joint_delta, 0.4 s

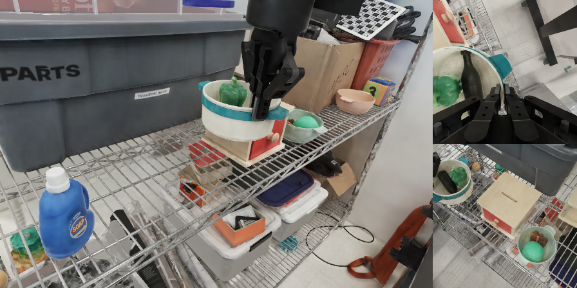R joints -186 -70 103 -126 -90 105, 592 72 193, 3 -1 -100, -93 35 -4, 5. Camera 360 371 346, 62 -60 -51, -65 -75 9

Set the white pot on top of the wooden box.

R448550425523502448495
